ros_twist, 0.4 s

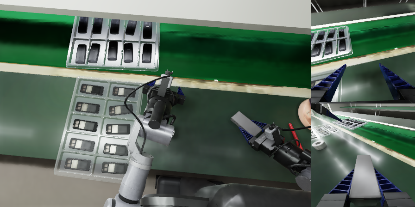R 292 -123 58, 64 61 -46, 69 -72 0, 51. L 420 229 118, 81 -15 -57, -20 -98 -2, 103. Camera 126 251 876, 26 2 -96, 9 -100 0

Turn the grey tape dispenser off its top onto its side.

right_twist: {linear: {x: 0.007, y: 0.005, z: 0.021}, angular: {x: -0.39, y: 0.39, z: 0.12}}
right_gripper: {position: 0.010}
left_twist: {linear: {x: -0.095, y: 0.002, z: -0.025}, angular: {x: 0.01, y: 0.06, z: -0.22}}
left_gripper: {position: 0.103}
